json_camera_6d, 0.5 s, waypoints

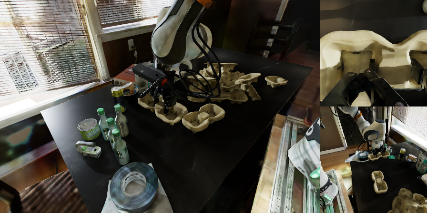R 4 5 638, -9 85 53, -68 -44 59, 56. Camera 540, -4 -81 -58
{"arm": {"position": [0.004, 0.005, 0.638], "rotation": [-0.726, 0.307, -0.615, -0.682, -0.437, 0.587], "gripper": 0.056}}

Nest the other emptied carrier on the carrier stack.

{"arm": {"position": [0.106, -0.008, 0.669], "rotation": [-0.135, 0.469, -0.873, -0.990, -0.037, 0.133], "gripper": 0.016}}
